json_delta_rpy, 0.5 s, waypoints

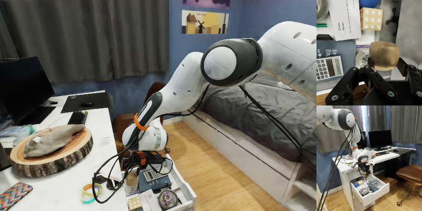R 597 349 -96, 4 35 -94, 5 93 35, 57. Camera 11 466 524, 83 -39 -39, -43 -90 -2

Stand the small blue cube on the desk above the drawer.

{"arm": {"position": {"x": 14.1, "y": -1.5, "z": 158.9}, "rotation": {"roll": -6.2, "pitch": 1.5, "yaw": -0.7}, "grip": 0.19}}
